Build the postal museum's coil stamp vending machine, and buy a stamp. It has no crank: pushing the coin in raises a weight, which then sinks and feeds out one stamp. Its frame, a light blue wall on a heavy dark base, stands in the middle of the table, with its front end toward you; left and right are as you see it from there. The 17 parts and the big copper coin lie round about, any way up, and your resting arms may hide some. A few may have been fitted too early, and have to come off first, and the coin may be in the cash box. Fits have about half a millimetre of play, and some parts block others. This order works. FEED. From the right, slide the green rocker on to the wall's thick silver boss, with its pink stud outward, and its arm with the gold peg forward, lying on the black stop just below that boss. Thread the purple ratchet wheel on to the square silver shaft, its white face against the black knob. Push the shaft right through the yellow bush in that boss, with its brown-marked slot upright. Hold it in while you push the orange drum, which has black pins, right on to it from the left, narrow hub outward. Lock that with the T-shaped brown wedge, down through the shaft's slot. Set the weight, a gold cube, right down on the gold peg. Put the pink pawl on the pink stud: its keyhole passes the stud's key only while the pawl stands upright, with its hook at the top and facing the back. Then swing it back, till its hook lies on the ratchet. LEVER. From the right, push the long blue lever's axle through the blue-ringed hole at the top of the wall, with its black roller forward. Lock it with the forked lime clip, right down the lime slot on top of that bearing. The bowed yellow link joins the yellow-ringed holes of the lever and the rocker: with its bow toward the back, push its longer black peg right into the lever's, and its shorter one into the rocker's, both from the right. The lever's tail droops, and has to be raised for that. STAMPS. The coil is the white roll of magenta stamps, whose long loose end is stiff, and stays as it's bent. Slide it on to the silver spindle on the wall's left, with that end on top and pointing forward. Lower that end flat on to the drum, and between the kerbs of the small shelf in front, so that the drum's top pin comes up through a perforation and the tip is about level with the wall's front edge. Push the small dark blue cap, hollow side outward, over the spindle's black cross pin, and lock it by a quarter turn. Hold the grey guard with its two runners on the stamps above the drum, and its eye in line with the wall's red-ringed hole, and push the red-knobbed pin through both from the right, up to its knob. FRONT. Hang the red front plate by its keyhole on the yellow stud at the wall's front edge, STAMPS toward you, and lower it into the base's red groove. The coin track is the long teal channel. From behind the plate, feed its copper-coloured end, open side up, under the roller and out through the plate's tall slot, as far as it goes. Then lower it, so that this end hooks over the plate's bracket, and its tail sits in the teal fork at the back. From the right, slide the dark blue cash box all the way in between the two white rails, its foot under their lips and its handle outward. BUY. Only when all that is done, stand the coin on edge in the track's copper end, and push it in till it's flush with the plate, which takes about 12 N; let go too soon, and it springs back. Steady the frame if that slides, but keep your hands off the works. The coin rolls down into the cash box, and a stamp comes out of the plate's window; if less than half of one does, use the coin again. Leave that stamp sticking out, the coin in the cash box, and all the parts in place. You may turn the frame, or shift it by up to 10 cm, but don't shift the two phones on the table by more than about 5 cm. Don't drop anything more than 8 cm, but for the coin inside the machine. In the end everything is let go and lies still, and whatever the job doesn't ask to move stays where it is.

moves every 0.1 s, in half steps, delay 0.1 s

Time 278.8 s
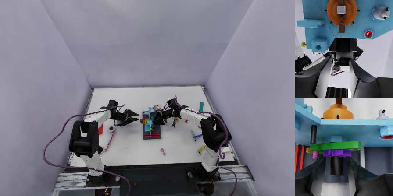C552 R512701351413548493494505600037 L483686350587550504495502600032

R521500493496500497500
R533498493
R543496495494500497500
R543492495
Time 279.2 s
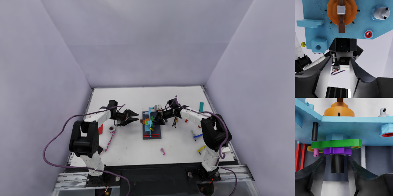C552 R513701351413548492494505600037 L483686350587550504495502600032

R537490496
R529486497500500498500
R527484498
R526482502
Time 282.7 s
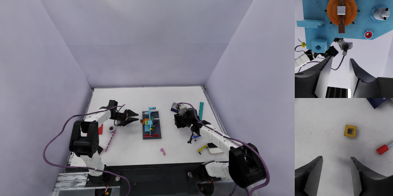C552 R558702352474573563593501538047 L483686350587550504495502600032

R511534532506524499500
R506532523504516499500
R508518515504514499500
R508510513506512499500
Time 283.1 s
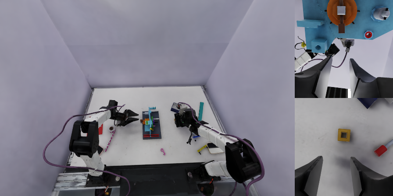C552 R558705355478572566595501530047 L483686350587550504495502600032

R509514509505512497500
R509514508505512497500
R509516506503510496500
R504514503500506498500
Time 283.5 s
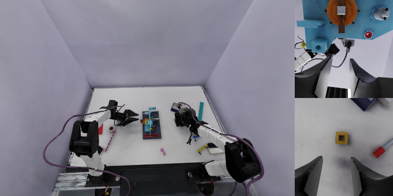C552 R559705356481571568596500527047 L483686350587550504495502600032

R500506502
hold
hold
hold
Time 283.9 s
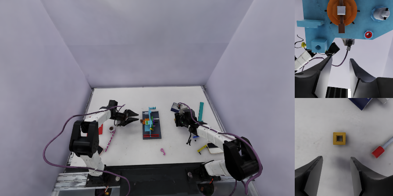C552 R560707356483570569597500524047 L483686350587550504495502600032

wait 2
R496512512498498498500
R494522525499496496500
R493528533497496493500
R492516537501496494500
R491496545507496497500
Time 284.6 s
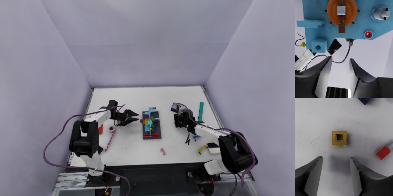C552 R560713357484575565597499524047 L483686350587550504495502600032

R490486547511496498500
R493490541511496498500
R495490534509496497500
R497492532509496497500
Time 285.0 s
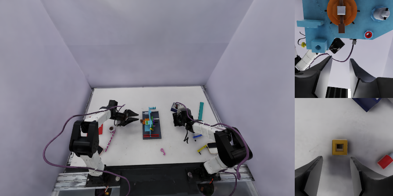C552 R559715360484574565597499525047 L483686350587550504495502600032

R497494532507496497500
R497496534507498497500
R497494532506498499500
R498488528506498499500
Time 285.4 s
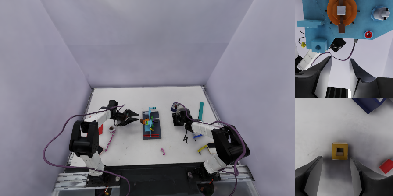C552 R558717361484575565597499525047 L483686350587550504495502600032

R498482526508498499500
R500480526508498499500
R500482524506498499500
R500482524506498499500
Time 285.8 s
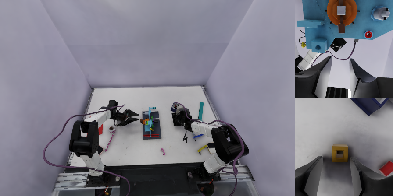C552 R558717362484574565597499525047 L483686350587550504495502600032

R499486518504498499500
R501494508
hold
hold
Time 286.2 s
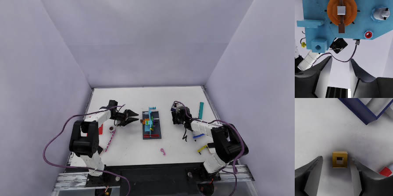C552 R557715365484572567597498526047 L483686350587550504495502600032

hold
hold
hold
R500500498500500500464
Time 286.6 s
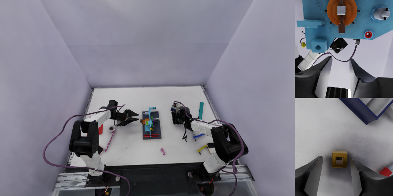C552 R557715365484573567596497527047 L483686350587550504495502600032

R500500500500500500464
R500500498500500500474
R500500500500500500489
R500500500500500500489
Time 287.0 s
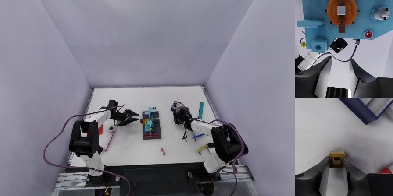C552 R557715365484573567596497527023 L483686350587550504495502600032

R500500498500500500489
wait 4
R504488488494500497490
R506476477488498496490
R494444475493488493490
R479412478501476492490
R447390467514452488490
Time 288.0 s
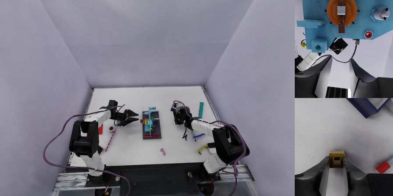C552 R558713362485576563596496528023 L483686350587550504495502600032

R419384449521430485490
R400398417521414481490
R398412403522406479490
R407424400528406478490
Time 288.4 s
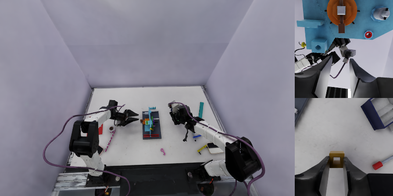C552 R547697355471571564583485554023 L483686350587550504495502600032

R413434401534406477490
R414448407542410476490
R412462415548412477490
R401482436558422481490
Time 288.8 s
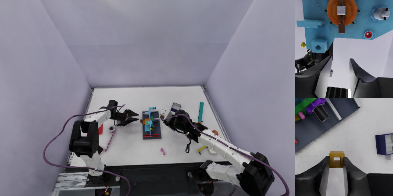C552 R532685341449564558549466580023 L483686350587550504495502600032

R392492456567430486490
R392518468564442490490
R398534478562452492490
R419542487552466494490
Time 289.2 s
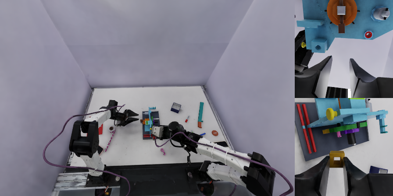C552 R517689330435557549512444582023 L483686350587550504495502600032

R436538492543476499490
R453520501536484506490
R461508506529486509490
R478510521519494509490
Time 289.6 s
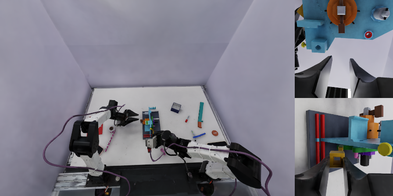C552 R509700326431555547495432573023 L483686350587550504495502600032

R491518533513500506490
R496510528509502506490
R499502520507500507490
R498490510507500509490
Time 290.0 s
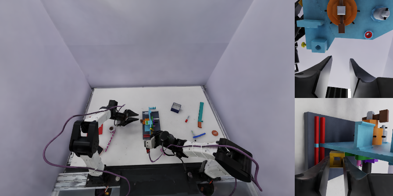C552 R508704329431554548493429570023 L483686350587550504495502600032

R497488508505500509490
R499492504503500507490
R499494504503500507490
R501494504
